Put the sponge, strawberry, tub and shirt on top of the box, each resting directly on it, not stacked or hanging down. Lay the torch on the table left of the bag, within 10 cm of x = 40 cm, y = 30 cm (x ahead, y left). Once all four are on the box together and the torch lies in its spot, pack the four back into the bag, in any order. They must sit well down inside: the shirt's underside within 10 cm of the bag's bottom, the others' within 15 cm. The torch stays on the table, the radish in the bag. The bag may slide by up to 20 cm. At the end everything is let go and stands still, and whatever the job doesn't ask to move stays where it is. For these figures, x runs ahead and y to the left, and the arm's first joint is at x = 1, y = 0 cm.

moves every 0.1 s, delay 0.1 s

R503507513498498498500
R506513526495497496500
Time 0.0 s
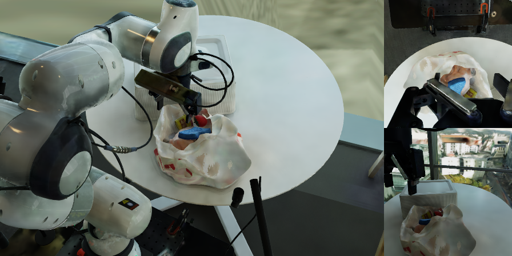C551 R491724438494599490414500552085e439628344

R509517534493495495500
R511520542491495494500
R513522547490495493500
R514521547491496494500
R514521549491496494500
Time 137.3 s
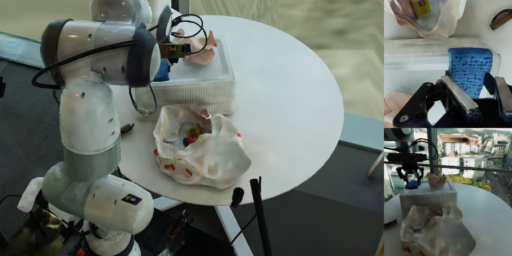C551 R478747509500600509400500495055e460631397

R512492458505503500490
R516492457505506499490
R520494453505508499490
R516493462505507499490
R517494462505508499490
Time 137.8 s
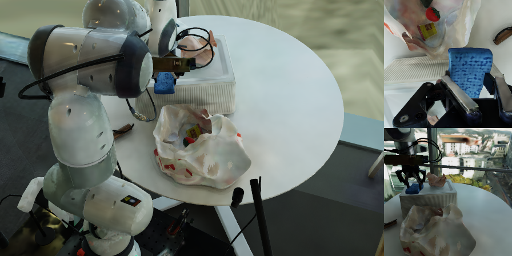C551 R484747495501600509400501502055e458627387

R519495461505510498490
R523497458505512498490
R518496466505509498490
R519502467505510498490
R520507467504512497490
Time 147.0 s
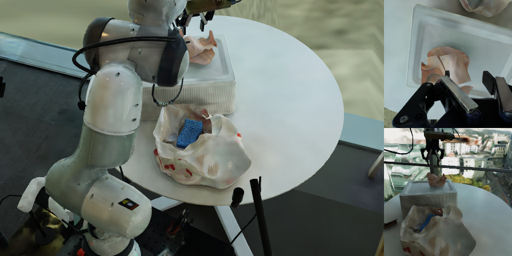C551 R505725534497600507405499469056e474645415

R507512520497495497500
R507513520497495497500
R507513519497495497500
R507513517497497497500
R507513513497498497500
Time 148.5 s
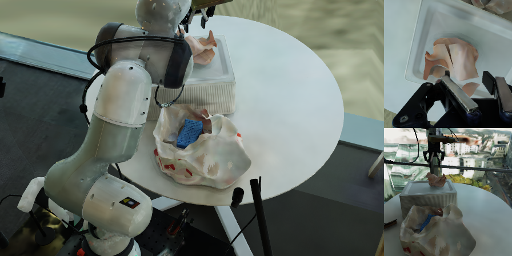C551 R507729542498600503408499460056e477656425

R500498497
R499500497
R499500497
R499500497
R499500497
R499500497
R499500497
R499500497
R499500497
R499500497
R499499497
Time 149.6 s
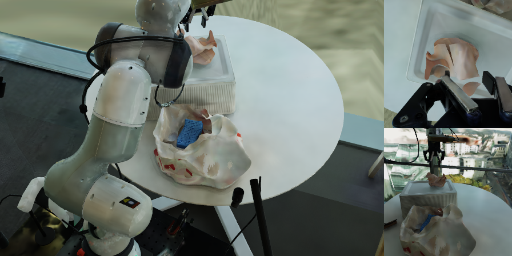C551 R507728542498600503408499461056e476656425

R499499498
hold
hold
hold
R500501502
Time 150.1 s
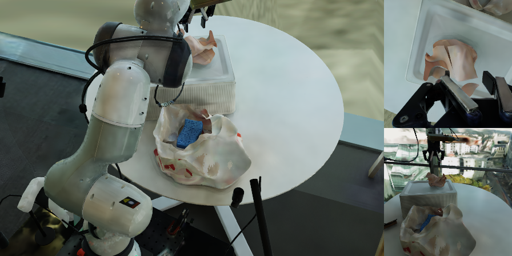C551 R507728541498600502408499461056e476655424

R501501503
R501501503
R498515503501496500492
R495528504501493500492
R494530503501492500494
R495532502500493500500
R497529503500495500500
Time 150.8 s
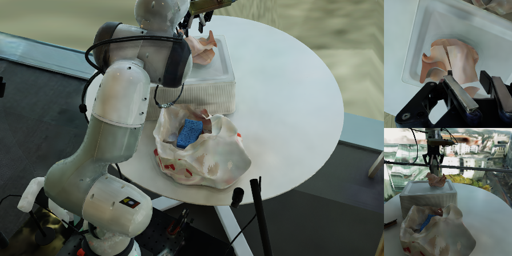C551 R506734541498600502409499459048e476655424

R499527504501496500500
R501520505501496500500
R502518505501496500500
R503516504501496500500
R503515505501497500500
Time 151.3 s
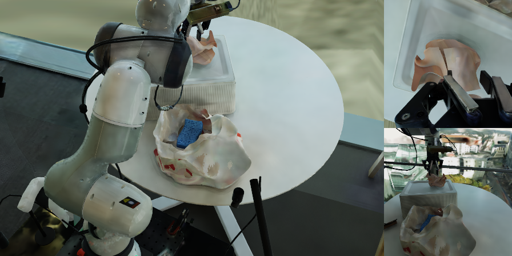C551 R505742541498600502410499457048e476656424

R503515505500497500500
R503515505500497499500
R503515506501497499500
R503515506501497499500
R503513505500497499500
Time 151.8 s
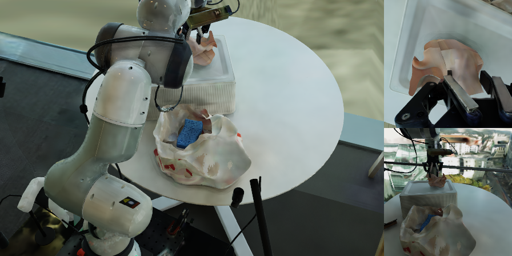C551 R504745541498600503410499457048e477656425

R504512504500497499500
R504510504500497499500
R504510505500497499500
R504510504500497499500
R504510504500497499500
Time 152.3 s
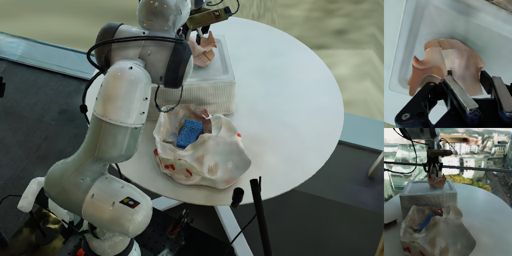C551 R504746541498600503410499457048e477656425

R504509504
R503508504
R502506503
R502506503
R502506503
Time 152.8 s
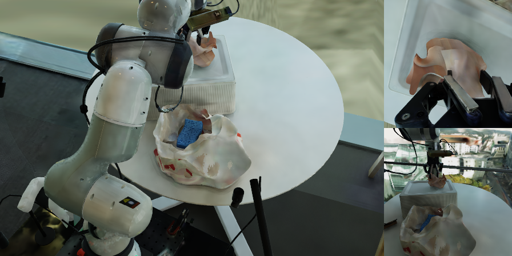C551 R505747541498600503411500455048e477657425

R502506503
R502505503
R502505503
R502505503
R502505503
R502505503
R502505503
R502505503
R502505503
R502503503
R502503503
R502503503500500500460
R502503503500500500460
R502503503500500500460
R502504502499500500460
R502504502499500500462
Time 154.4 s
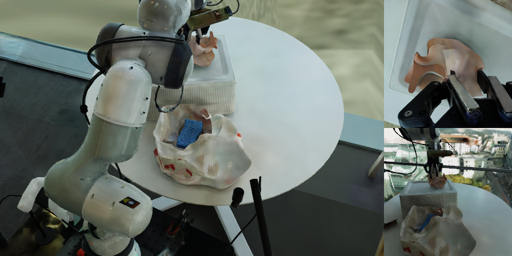C551 R505746542498600504411500455036e477657425

R502505501499500500467
R502506501499500500468
R502505501499500500469
R502505501499500500469
R502505501
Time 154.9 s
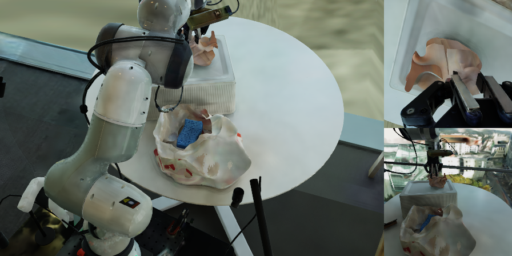C551 R505746542498600504411500455030e477657425

R502505501
R502505501
R502505501
R502505501
R502506501
R502506501
R502506501
R500500500
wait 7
R500477500
R500454500
R499438491499502500490
R496426482499503500474
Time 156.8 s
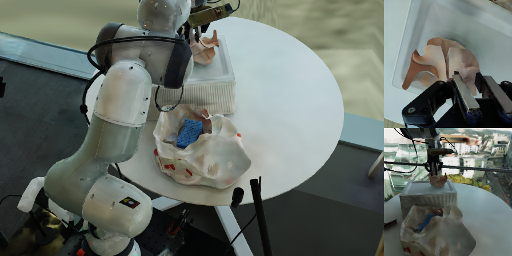C551 R505743542499600504411501455026e476656424

R492438467498509500474
R489454455497515501474
R488472451496517502490
R487486444495518502490
R486492440495519502490
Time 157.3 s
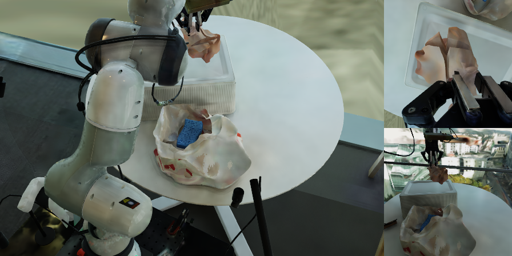C551 R505727534501600502406501465026e474647417

R486493438495520502490
R487491452498515502490
R487490453499516501490
R487490451499517501490
R486491446498519501490
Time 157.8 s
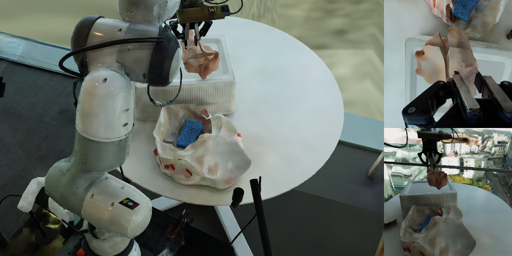C551 R503728517500600495402499482026e470638407

R487490458499515501490
R487489457500515501490
R487490455500516501490
R486491449499518501490
R488490459500515500490
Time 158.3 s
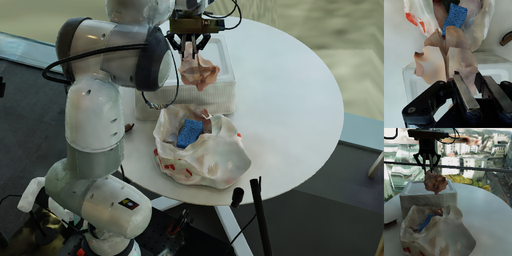C551 R501729502499600491400499500026e466632398

R487490458500515500490
R487490456500517500490
R486491453499518501490
R488490462500515501490
R489490466500513500490
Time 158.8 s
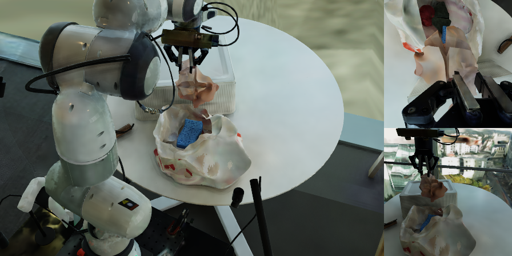C551 R499730488497599488401500517026e461628388

R489490470501512500490
R489490473501511500490
R489490477501510501490
R490490481501509501490
R491490484501508501490
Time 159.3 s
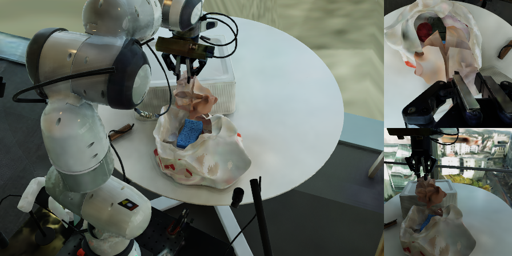C551 R498730478496599486404500527026e458626381

R492490486501508500490
R492490487501507500490
R492489488502507500490
R492489488502507501490
R492489492502506501490
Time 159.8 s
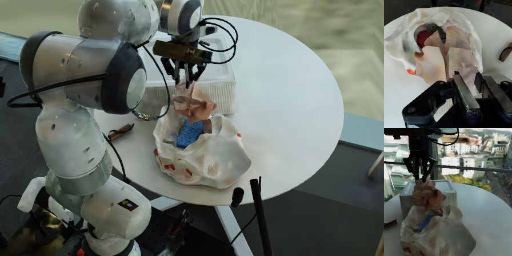C551 R497730473496599485405501532026e456625378

R493489495502505501490
R493489497502504500490
R494490499502503500490
R494490499502503501490
R494490499502503501490
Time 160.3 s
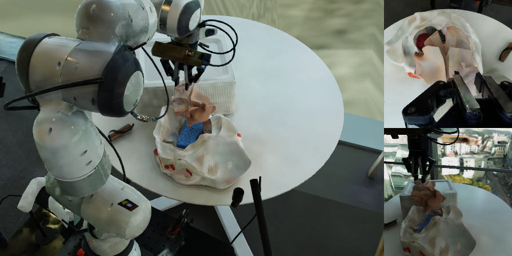C551 R496729472495599486406501535026e455625377

R496493499
R497496498
R498499499
hold
hold
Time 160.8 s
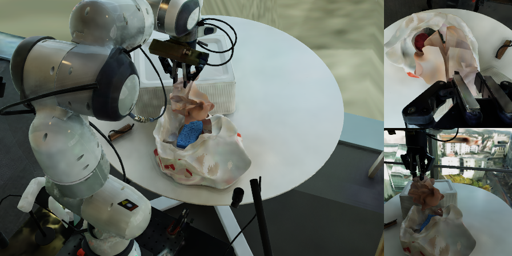C551 R495727471495599488407500537026e454624374

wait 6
R501500502
R501500502
R501500502
R501499502
R501499502
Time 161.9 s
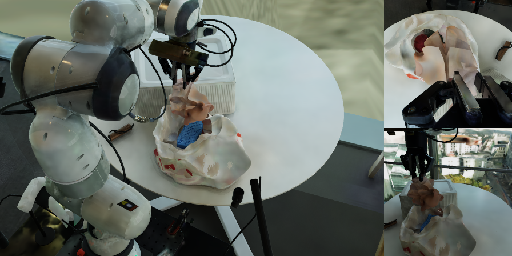C551 R495728471494599487407500537026e454624375

R501499502
hold
hold
hold
hold
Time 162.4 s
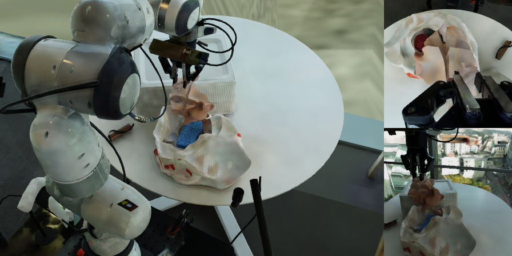C551 R495727472494599487407499537026e454624375

hold
R499515500503499498490
R498530500507499497490
R498532500508499496490
R496541497510500496490
R495545496511500495490
R496537495510500496490
R495536492508499497490
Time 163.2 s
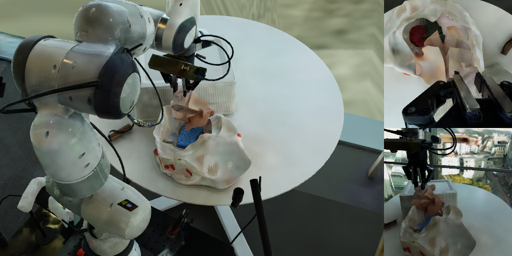C551 R495739473498600495407500537026e454625375

R495533492507499497490
R496531493506499497490
R496523494505499498490
R496520494504499498490
R497517495503499499490
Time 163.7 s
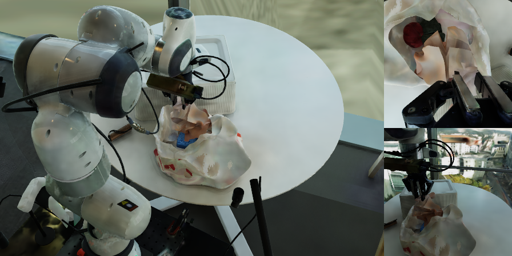C551 R495750471500600500407500537026e455625376

R497516495503499499490
R497515495503499499490
R498514495503499499490
R498513495
R498513495
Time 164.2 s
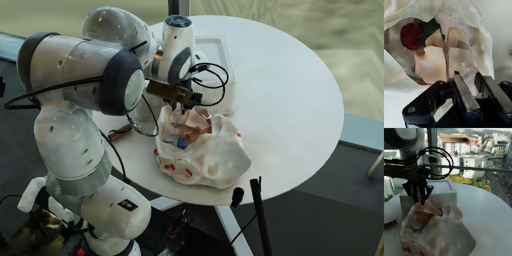C551 R494755470500600501407500537026e455625378

R498513495
R499510496
R499507496
R499504497
R500503497
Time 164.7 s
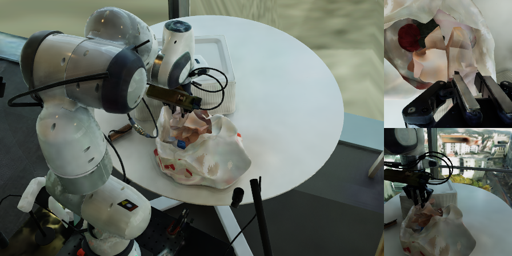C551 R494758470500600501407499537026e456625379

R500502497
R500502497
R499502496
R499501496
R499499497
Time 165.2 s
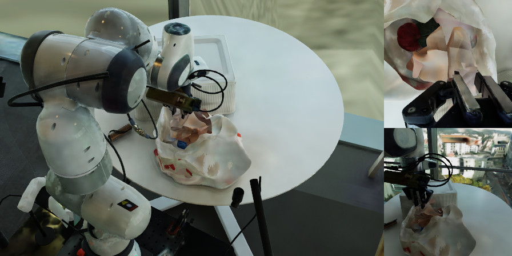C551 R494759470501600503407499537026e456625379

R500497498
R500496499
R500496499
R500498499
hold
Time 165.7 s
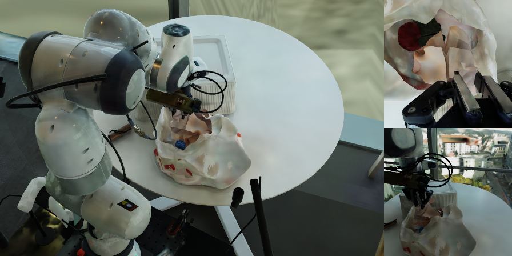C551 R494759469501600504407500537026e456625378

hold
hold
R498500501
hold
hold
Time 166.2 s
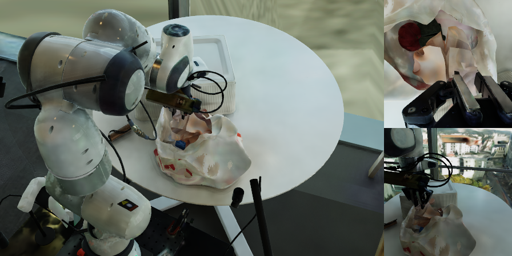C551 R494759469501600504407500536026e456625378

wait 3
R500503499
R500506499498500500490
R500509498
R500512498
R501514498497500501490
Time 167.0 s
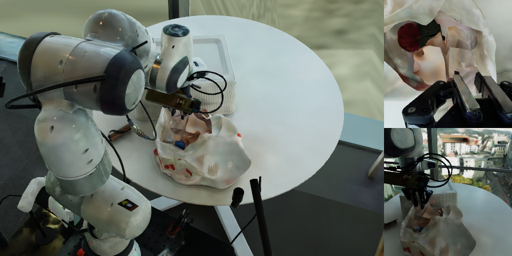C551 R494759469501600503407500536026e456625378

R501513499
R502514499
R503514500
R503515500498500500490
R504515500
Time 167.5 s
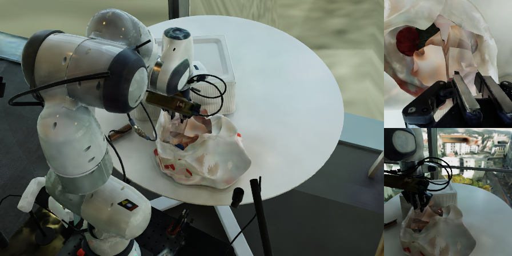C551 R493762467499600501407499537026e457625380

R504516500498500500490
R504515501
R505515501497500500490
R505516501497500500490
R505516500496500500490
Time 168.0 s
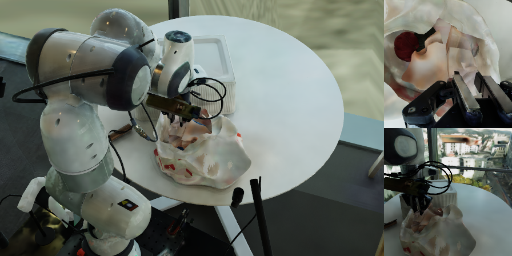C551 R492765466498600499407499537026e458626382

R505516500495499500490
R506516500495499500490
R506514501495499500490
R506513501494500500490
R506513500493500501490
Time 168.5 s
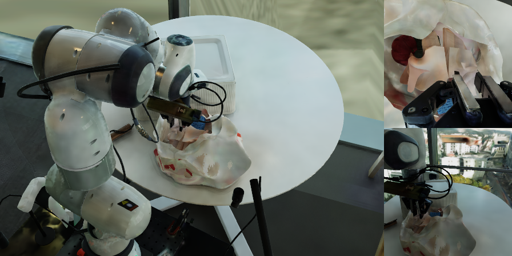C551 R492769464496600495407498537026e460627384

R506512499493500501490
R506513499493500501490
R506513498493500500490
R507512499493500500490
R507509501495500499535
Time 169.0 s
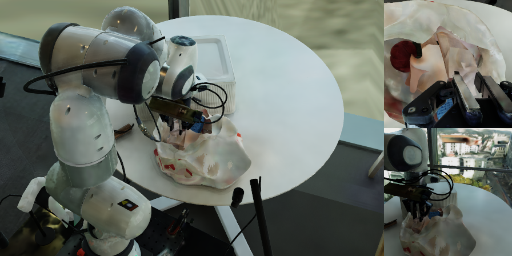C551 R492772462494599489407498536025e462628387

R507507502496500499535
R507505503497500499535
R507505503497501499528
R507505503497501498519
R506505502498501499511
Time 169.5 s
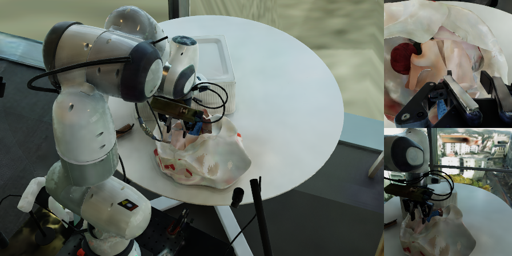C551 R492772462493599487407498536053e463628389

R504504501
R502503501
hold
hold
hold
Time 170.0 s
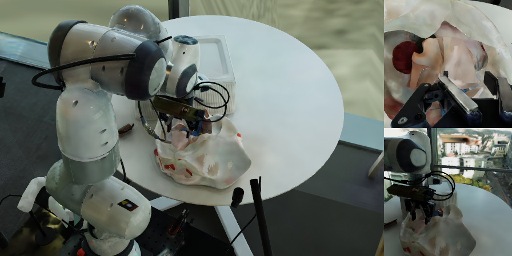C551 R493774463494599485407500537060e464629391

hold
hold
hold
hold
hold
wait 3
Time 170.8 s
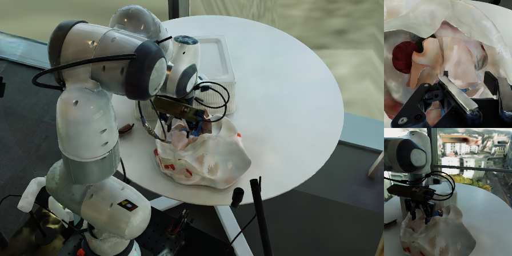C551 R493774463494599485407500537060e464629391

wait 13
R501476503
R503454506
R503433508
R503420511
R500415510501500500513
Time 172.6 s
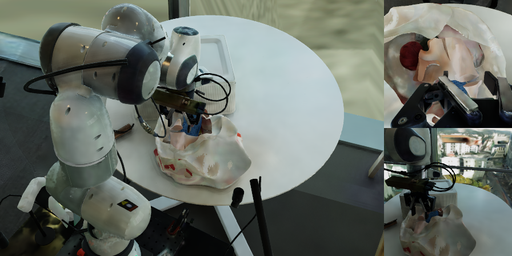C551 R495764463495599485407501537060e461627386

R498416507501500501513
R497419505501499502522
R496421505500499503514
R496445506500499503511
R496468507501498503500
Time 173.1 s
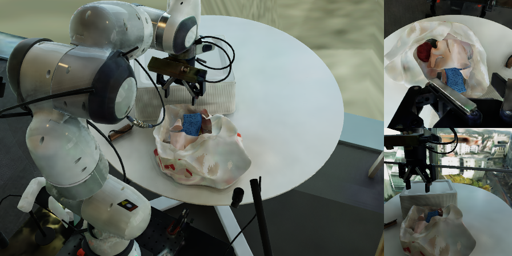C551 R495734464497599485408503538082e452624372

R496488507500498504500
R496498506500498504500
R496500507500498504500
R496500507500498504500
R498500507500498504500
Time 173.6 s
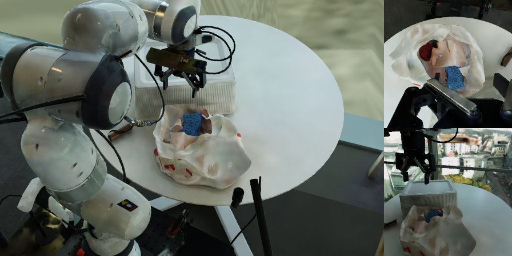C551 R495729464497599485407502538085e451624370

R499499506
R501499505
R501499503
hold
hold
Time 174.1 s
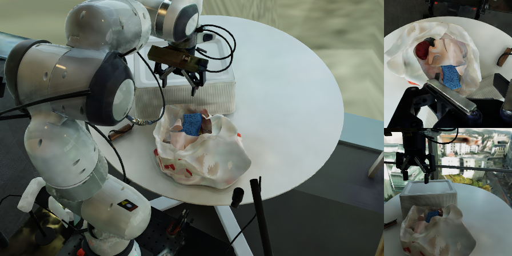C551 R494729466494599485407500536085e452624371

hold
hold
hold
hold
hold
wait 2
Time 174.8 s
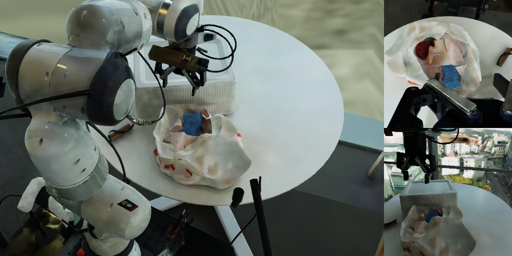C551 R494729466494599485407499536085e452624372

hold
hold
hold
hold
hold
